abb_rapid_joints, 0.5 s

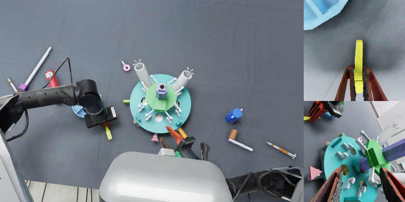R joints -12 144 -27 -112 -75 12, 288 -13 161, 68 64 -36, 66 -31 68, 41. L joints -15 137 -68 11 78 -93, 319 210 15, -24 -12 -96, 41 -91 2, 9. Camera 159 23 1027, 26 3 -96, 10 -99 0
T_ROB_R: MoveAbsJ [-11.6,144.5,-27.5,-111.5,-75.4,12.2], vmax, fine, tool0;
T_ROB_R: g_MoveTo 41.3;
T_ROB_L: MoveAbsJ [-15.3,136.9,-68.1,10.7,78.4,-92.9], vmax, fine, tool0;
T_ROB_L: g_MoveTo 9.1;

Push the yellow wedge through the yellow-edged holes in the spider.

T_ROB_R: MoveAbsJ [-6.1,140.5,-25.0,-101.7,-71.3,19.5], vmax, fine, tool0;
T_ROB_R: g_MoveTo 42.2;
T_ROB_L: MoveAbsJ [-18.6,136.5,-65.6,6.2,78.6,-95.8], vmax, fine, tool0;
T_ROB_L: g_MoveTo 0.0;
